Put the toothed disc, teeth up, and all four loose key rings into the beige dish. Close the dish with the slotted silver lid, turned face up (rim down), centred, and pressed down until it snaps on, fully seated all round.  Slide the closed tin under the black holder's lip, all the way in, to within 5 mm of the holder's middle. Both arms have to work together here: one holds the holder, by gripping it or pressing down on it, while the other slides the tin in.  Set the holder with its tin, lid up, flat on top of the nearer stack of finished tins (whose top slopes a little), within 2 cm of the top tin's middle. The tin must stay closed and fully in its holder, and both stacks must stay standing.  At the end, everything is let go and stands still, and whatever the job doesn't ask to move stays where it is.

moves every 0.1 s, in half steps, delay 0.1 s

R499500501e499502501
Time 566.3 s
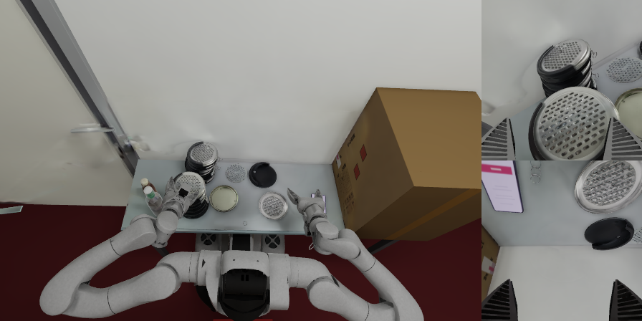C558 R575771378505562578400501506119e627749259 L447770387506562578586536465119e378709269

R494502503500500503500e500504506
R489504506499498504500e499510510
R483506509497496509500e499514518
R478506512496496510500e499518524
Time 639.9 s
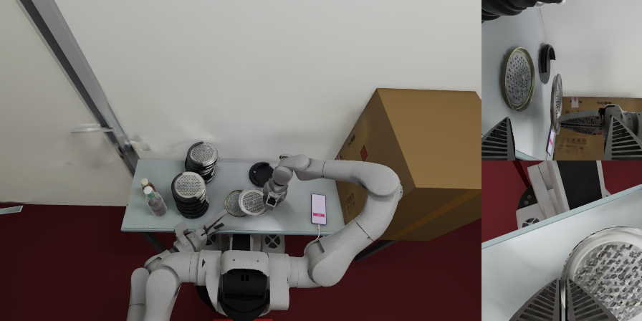C558 R536802369493599493408496538006e614683336 L491793357574516565511401512119e418750224

R399476435489496503494e435470540
R439488454493496502494e457482525
R478498479e482494510
R496502496
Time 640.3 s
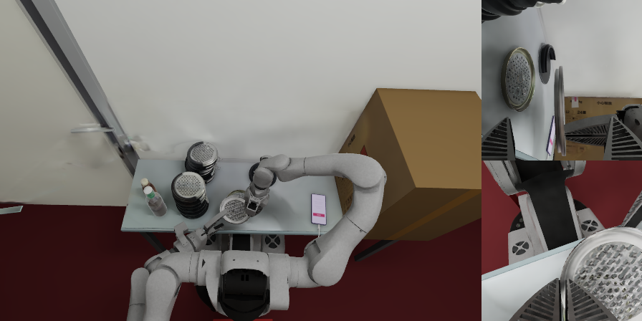C558 R518797358491599486407496536006e603678343 L491793357574516565511401512119e418750224

hold
hold
hold
L500500500500500500460
L500500500500500500460
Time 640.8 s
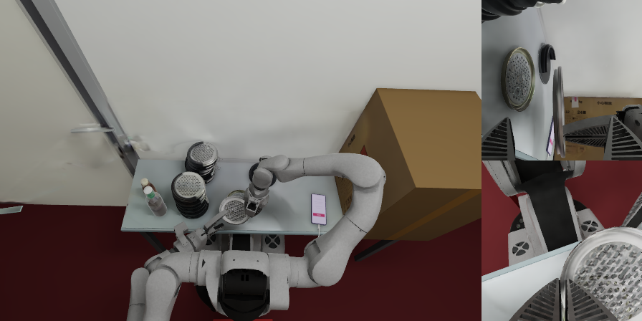C558 R518797358491599486407496536006e602678343 L491793357574516565511401512110e418750224

L500500500500500500460
L500500500500500500460
L500500500500500500460
L500500500500500500460
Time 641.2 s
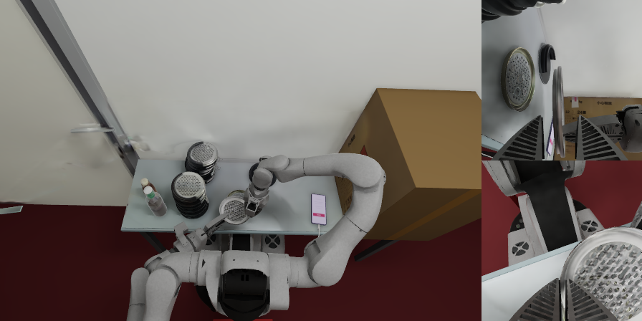C558 R517797358490599486407496536006e602678343 L491793357574516565511401512035e418750224

L500500500500500500473
L500498500500500500489
L500498500500500500489
L500498500501500499489
hold
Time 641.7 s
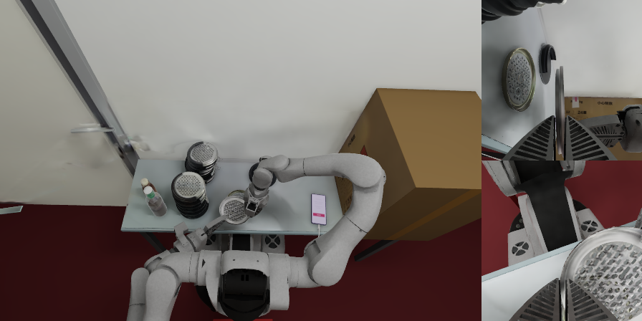C558 R517797358490599486407496536006e602678343 L491794357574516565511401512012e418750224

hold
hold
hold
R500500500499500499524
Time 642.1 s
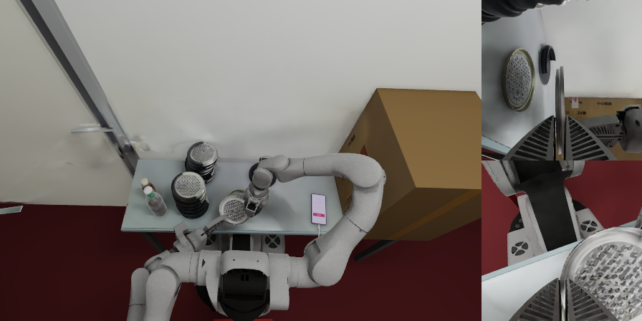C558 R517797358490599486407496536006e602678343 L491793358574516566511401512012e418750224

R500498500499500499524
R501486501500500500519
R503474503
R503468506
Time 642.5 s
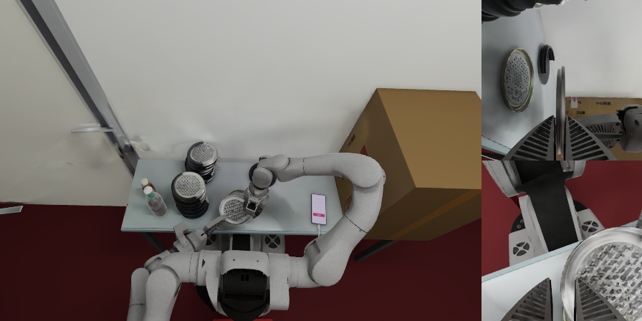C558 R518796358491598485407497536028e602677343 L491793358574515566511401511011e418750224

R502466507
R500466508
R502466507
R502476507
